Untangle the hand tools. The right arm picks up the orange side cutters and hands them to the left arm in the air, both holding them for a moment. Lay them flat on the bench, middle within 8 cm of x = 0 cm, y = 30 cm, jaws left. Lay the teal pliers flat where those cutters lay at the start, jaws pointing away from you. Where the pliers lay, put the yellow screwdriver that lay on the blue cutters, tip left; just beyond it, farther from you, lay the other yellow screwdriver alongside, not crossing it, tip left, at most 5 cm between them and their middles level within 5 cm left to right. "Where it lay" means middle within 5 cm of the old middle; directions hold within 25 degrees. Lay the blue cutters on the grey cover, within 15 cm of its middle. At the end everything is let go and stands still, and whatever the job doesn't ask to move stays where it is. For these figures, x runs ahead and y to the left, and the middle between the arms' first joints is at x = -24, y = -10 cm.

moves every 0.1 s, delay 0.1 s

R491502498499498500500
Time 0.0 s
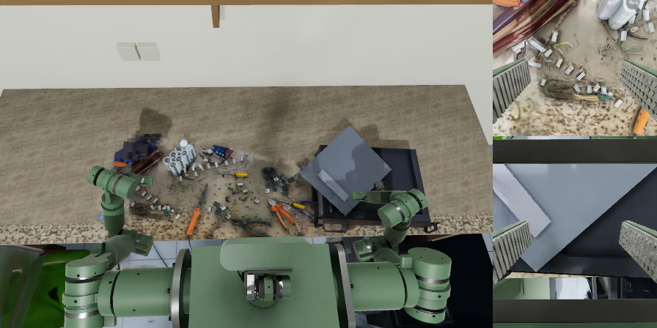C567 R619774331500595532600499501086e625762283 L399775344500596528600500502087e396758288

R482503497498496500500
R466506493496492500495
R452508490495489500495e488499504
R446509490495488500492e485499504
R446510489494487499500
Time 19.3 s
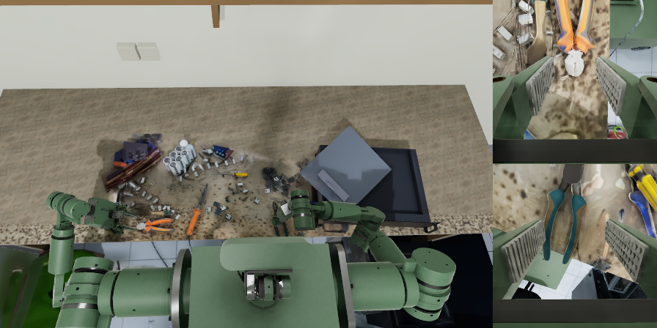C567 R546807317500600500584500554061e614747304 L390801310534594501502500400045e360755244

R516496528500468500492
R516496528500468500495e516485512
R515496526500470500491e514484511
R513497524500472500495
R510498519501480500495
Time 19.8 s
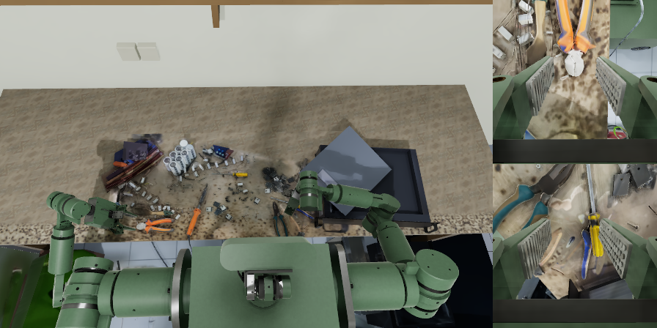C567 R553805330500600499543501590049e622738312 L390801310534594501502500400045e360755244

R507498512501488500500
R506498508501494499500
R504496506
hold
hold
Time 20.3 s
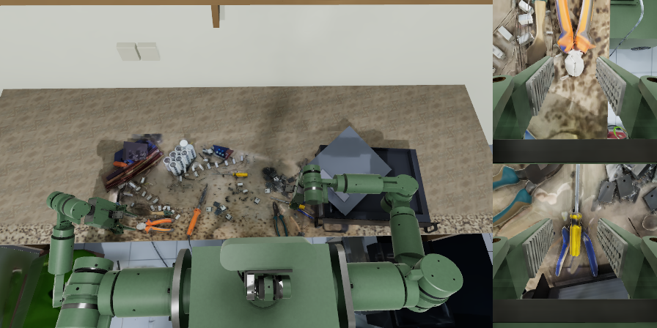C567 R556805334500600500527500596047e629721320 L390801310534594501502500400045e360755244

hold
R500505501
R500509501
R501516501500501500490
R501522501500502500490
R501521500499502500490
R501519500
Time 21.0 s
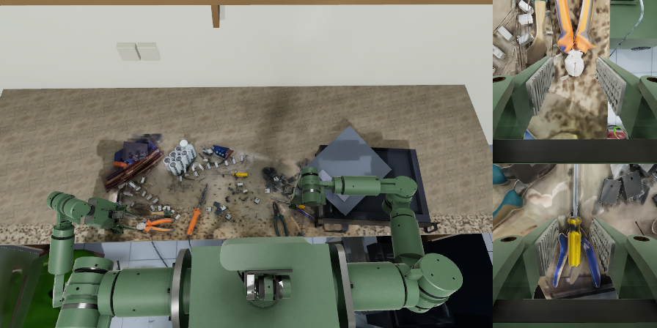C567 R555812335500600500529500596035e629722320 L390801310534594501502500400045e360755244

R501513500
R501506500e498505498
R500503500500500500466
R500501500500500500466
R500500500500500499478
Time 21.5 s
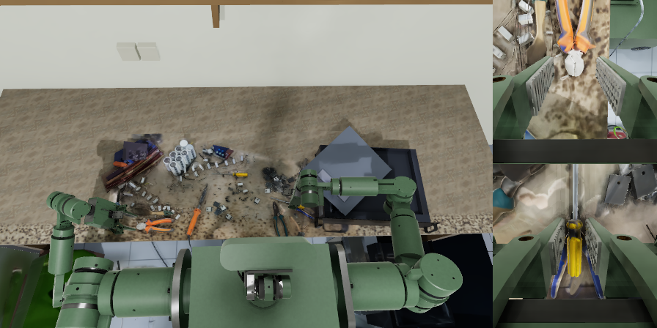C567 R556817335500600500530501595015e629722320 L390801310534594501502500400045e360755244

R500500500500500499485
R500500500500500500485
R501500500500500500485
R500495500
R499490500
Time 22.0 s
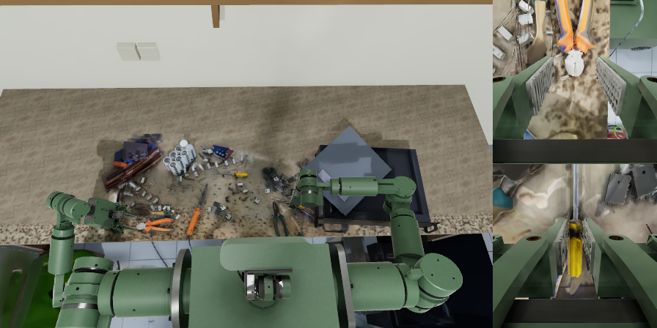C567 R556817335500600499530500596015e628723320 L390801310534594501502500400045e360755244

R496478499e498506498
R493468497e495507498
R492475496
R494482498
R497491500e497505498
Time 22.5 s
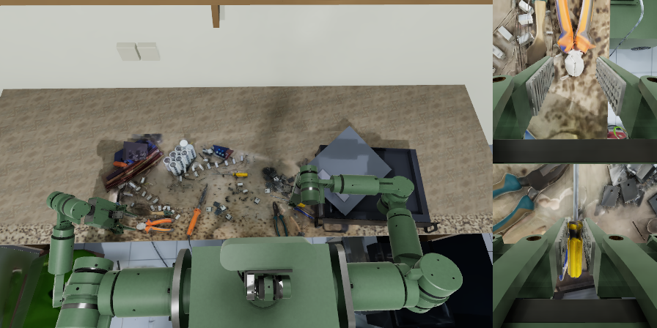C567 R553805334500600499530500596015e626723320 L390801310534594501502500400045e360755244

R499498501e498509496
hold
hold
hold
R493500496500498500490
R485501492500497500490
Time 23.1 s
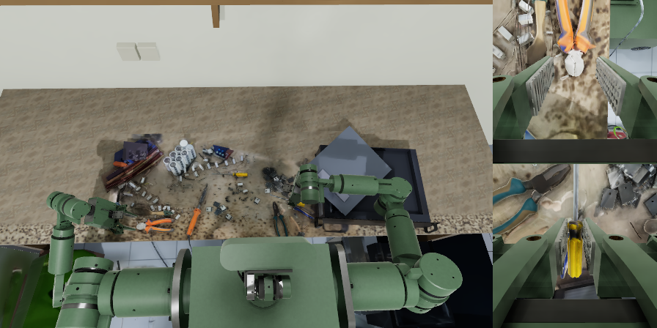C567 R552804333500600500528500596015e622725319 L390801310534594501502500400045e360755244

R470502486500495500490
R457503480500492500490e459515497
R451503476500490500490e452516494
R446503472500490501490
R451506476500491501490
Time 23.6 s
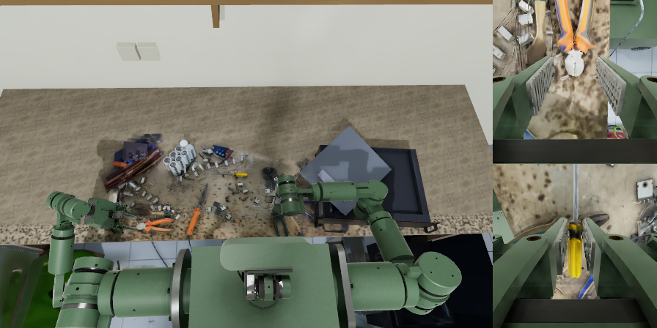C567 R529805322500600500514500599015e605728318 L390801310534594501502500400045e360755244

R457511479500493500490
R469517486500496500490
R480522490
R491521495
R496518497
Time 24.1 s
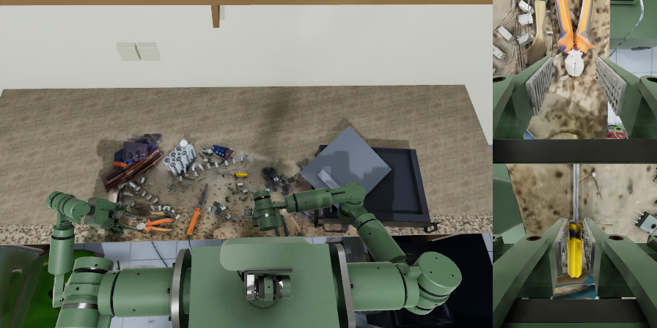C567 R514815314500600500508500600015e590728316 L390801310534594501502500400045e360755244

R499512500
R501506500
R501502500
hold
hold
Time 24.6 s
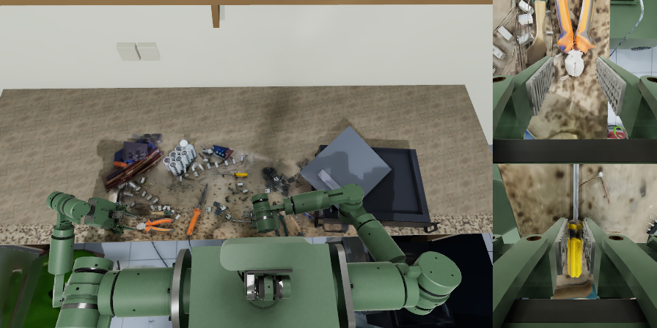C567 R514818314500600500508500600015e589728316 L390801310534594501502500400045e361755246

hold
R500500500500499500514 L507499504
R500500500500499500514 L514499508500500501500
R500500501501500499513 L529498516500501502500
R499500500500500500506 L543498523500501502500
R500493499 L549497528501501502500
R501486500 L553496530501502502500
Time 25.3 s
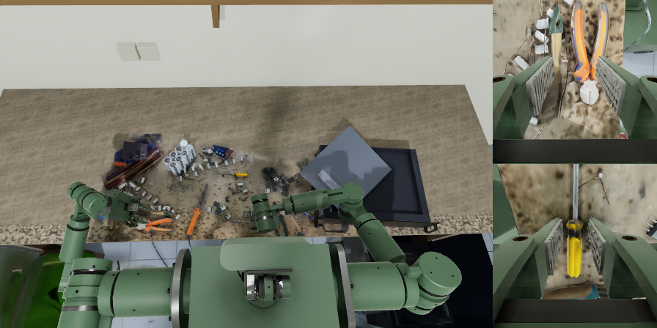C567 R514817314500600500507501600026e590727316 L408801320531595500502500400045e365756259

R506478502500502500500e504501501 L554496530500502502500
R512473503500504500500e509504501 L554496530500501503500
R527481505500509500500 L554495531
R540490508500513500500 L554496531501501502500
R549495510500515499500 L554496530501502503500
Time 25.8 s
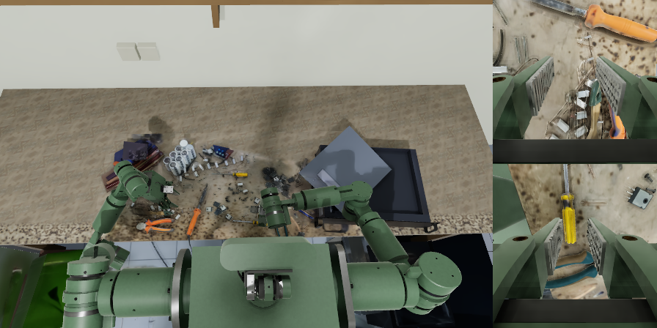C567 R526807317500600500520500598026e601729317 L437800337526596499500499400045e382756284

R553497511500516500500e547521490 L554495530
R553498511500516500505e547524484 L555496529500501502500
R553500508500517500505 L555497529500501503500
R551499509500516500505 L551500528500501503500
R549498509499515500500 L548503526
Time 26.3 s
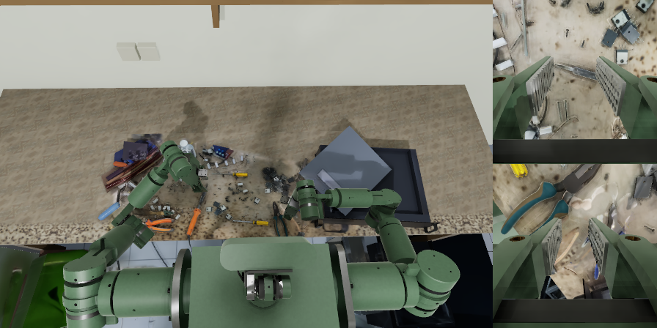C567 R555805323500600500549500587029e624736313 L466799353521598499497499400045e405747303

R535499507500511500500 L546506525500501502500
R521500504500506499500e514506490 L545508524
R509500502e504506494 L542508522501501502500
L539508521
L527506515
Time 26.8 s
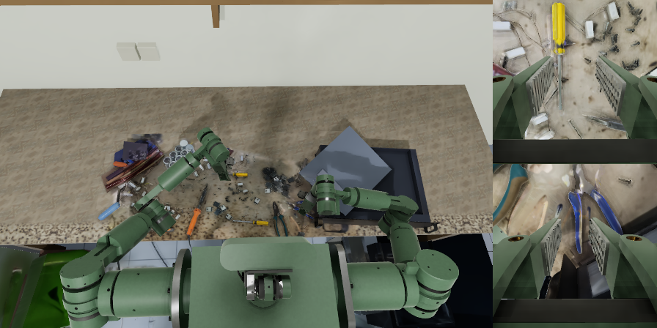C567 R566805325500600500559500581030e635738308 L490804367518598499496500400045e424736312

L517502509500501501500
L508501504
hold
hold
hold
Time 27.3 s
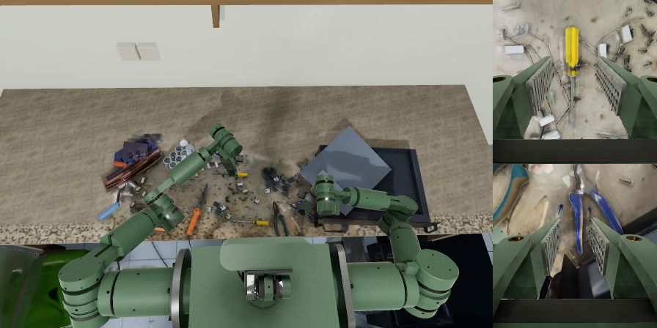C567 R566805325500600500558500581030e635738308 L494805369517598499495500400045e431729314

R501505500 L503504501500500500496
R502510501 L507509501
R503519502500500500496 L509516501500499500491
R504526502 L510523501500499500493
R504524501500500500495 L506523500
R502520500 L502520499
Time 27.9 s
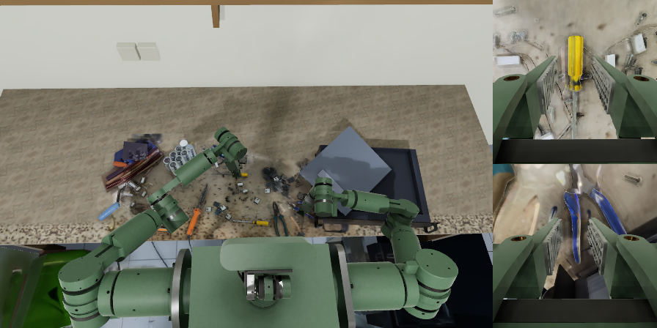C567 R567815326500600500558500581026e637740306 L499814370518598499496500400034e435728313

R501513499 L500513499
R501507500e504493504 L499507499
R501503500500500500474e504492506 L500503500500500500465
R502500501500500500474 L500501500500500500465
R500500500500500500486 L500500500500500500477
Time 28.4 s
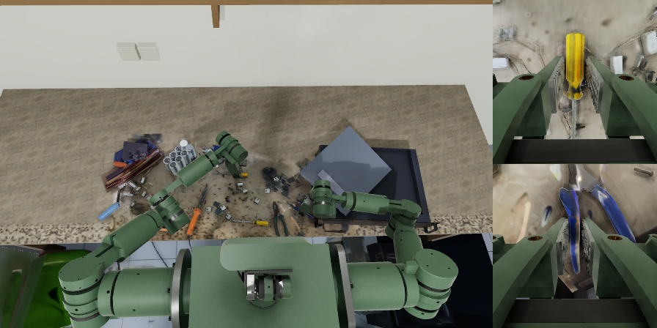C567 R567819326500600500558500581012e638739305 L499818370517598499496500400016e436729312

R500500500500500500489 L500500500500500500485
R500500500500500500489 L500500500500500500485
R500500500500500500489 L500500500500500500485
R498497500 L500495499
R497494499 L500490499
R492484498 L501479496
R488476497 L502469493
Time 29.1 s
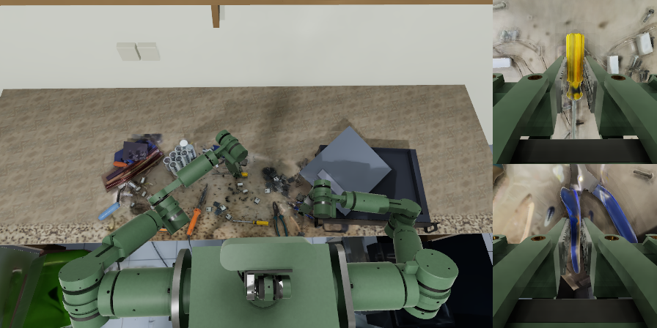C567 R566815326500600500558500581012e636738307 L499812369517598499496500400004e435729313

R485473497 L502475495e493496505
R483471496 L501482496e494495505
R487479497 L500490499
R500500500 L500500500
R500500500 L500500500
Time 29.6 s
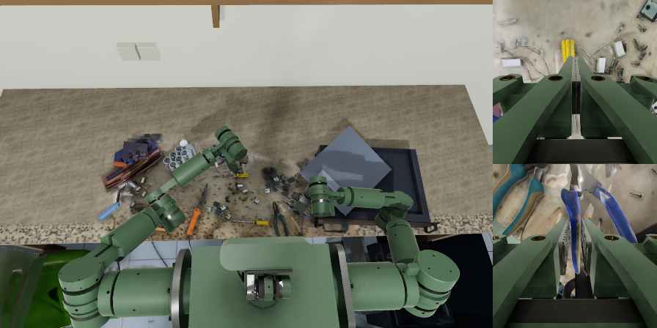C567 R560805324500600500558500581012e631735311 L499804367518598499496500400000e433728314

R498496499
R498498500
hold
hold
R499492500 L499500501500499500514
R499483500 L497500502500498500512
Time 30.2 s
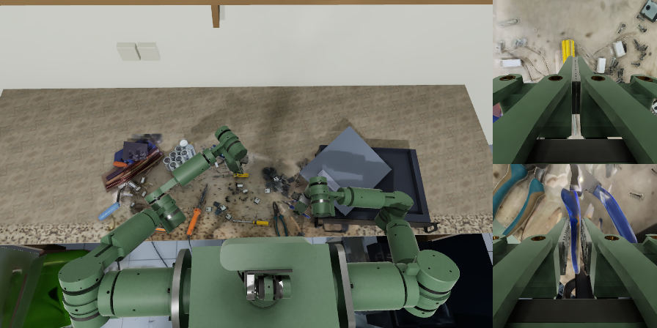C567 R560803324500600500558500581012e629735312 L499804367518598499497500400000e433728314

R497468501 L496501503500496500533
R495454501e479497508 L495501504500495500525
R497453504500503500490e476501506 L495501503500496500529
R499457505500506500490 L496501502500497500516
R508471516501515501490 L498501501500498500510
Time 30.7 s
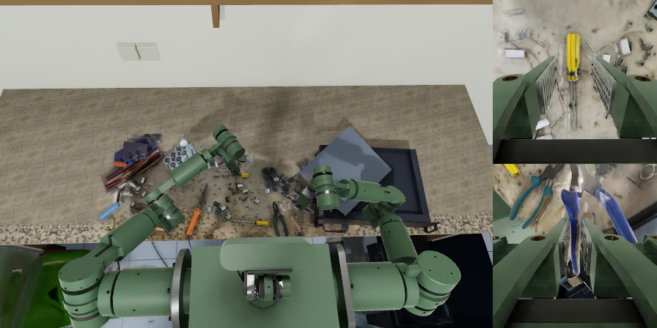C567 R559783325501600500561500579012e623733315 L497804369518598501503500400039e432729314

R516485525500523501490e498506497
R523494529500528500490e498513493
R524500530500531500490
R525500532500532500490
R525500533500532500490
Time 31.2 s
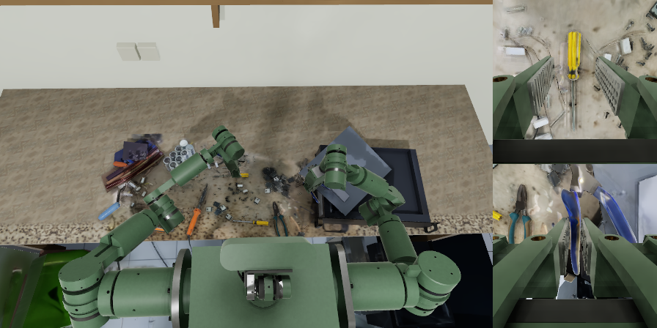C567 R570777341500600500594500534012e624733315 L497805369518598501504500400044e431730314

R525500532500531500490e498505498
R526500532500531500490e495506498
R524501532499532500490
R525500532500532500490
R525499532500531500490
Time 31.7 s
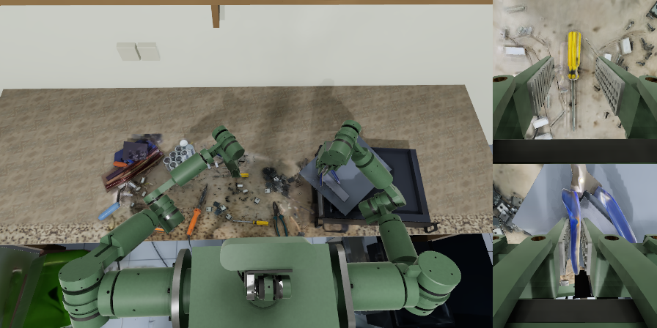C567 R584777360500600500596500473012e625732316 L497805369518598501505500400044e431730314

R525500532500531500490e495495505
R526501532500532500490e492495505
R524502531500531500490
R520507527500526500490
R517512522500522500490
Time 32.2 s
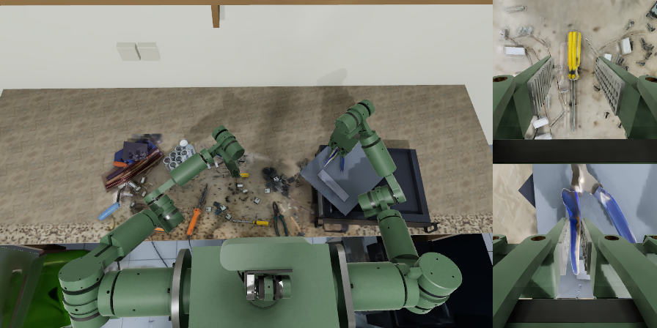C567 R597779378500600500565500424012e623729318 L497805369518598501505500400044e431730314

R511515513500514500490
R505516506500506500490
R502511502e493506498
R501506500e493506498
R499503499
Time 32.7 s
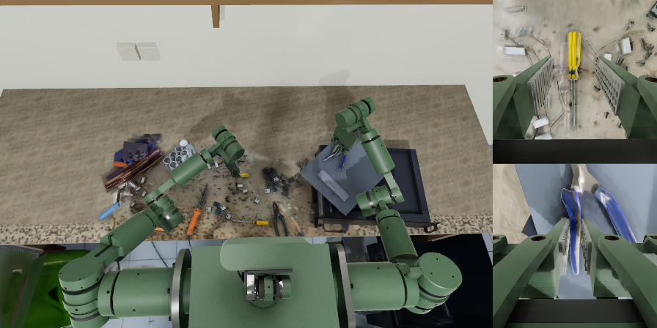C567 R600785382500600501553500415012e622729318 L497805369518598501505500400044e431730313

hold
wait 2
R500500500500500500514 L501505500
R500500500500500500513 L502510500
R500500500500500500512 L503518500500501500489
R500500500500500500505 L503524500500501500489
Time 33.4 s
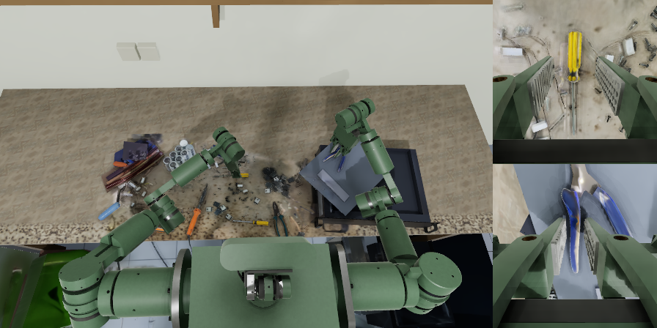C567 R600785382500600500554500416021e622730318 L497808369518598501505500400043e432730313

R500493500 L502522499499500501488
R500485500 L502519499
R500473501 L500513500
R500463501e491483511 L500507500
R499470501e490486509 L500503500
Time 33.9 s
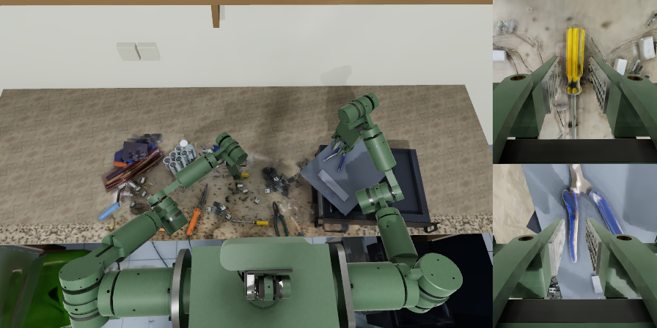C567 R601774381500600500553500415022e621726320 L498818369517599500505499400030e434730312

R498480502
R500490501 L500500500501500500470
R500498500 L500500500501500500470
L500500499500500500482
L500500500500500500485
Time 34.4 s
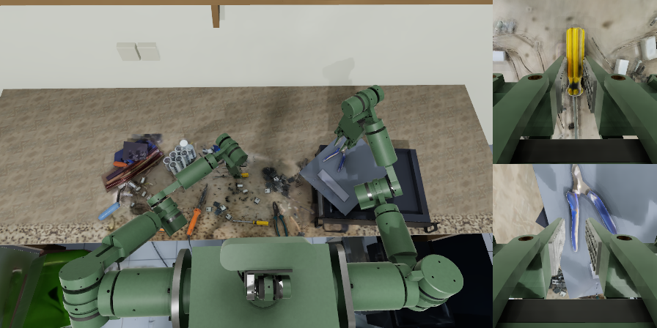C567 R600769382500600500554500416022e619722322 L498818369517599501504500400016e434731312

L500500500500500500485
L500500500500500500485
L500495499
L500489499
L502478497
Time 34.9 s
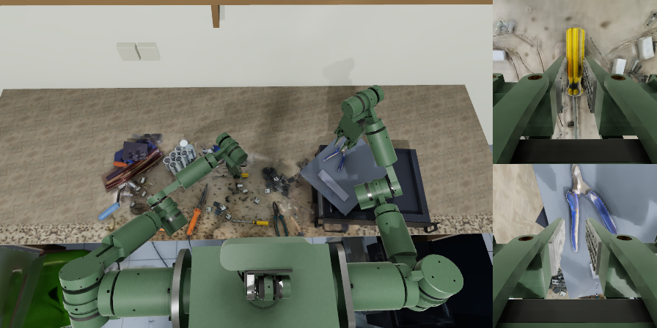C567 R600769382500600500554500416022e619722322 L498817369517599500504499400016e434730312

L502468494
L502473495
L502482496
L501491498
Re494501501 L500498500
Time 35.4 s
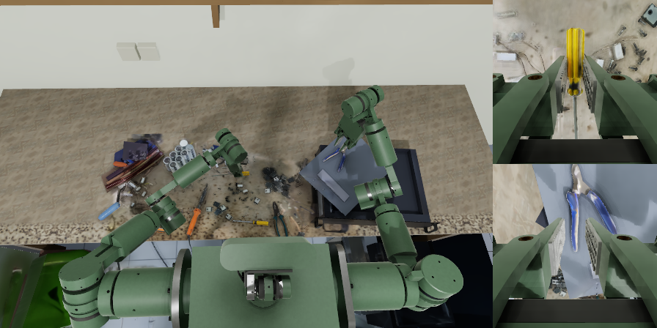C567 R600769382500600500554500416022e619723322 L499805366517599500504499400016e433730313

Re494501501
hold
hold
hold
hold
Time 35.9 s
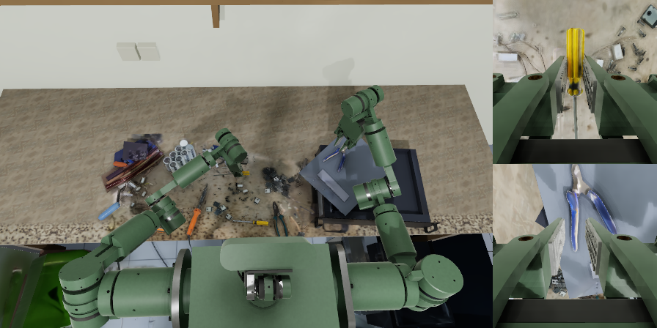C567 R600769382500600501553500416022e618723322 L499804366517599500504500400016e433730313

hold
hold
hold
L503500494
L506500488500501500490
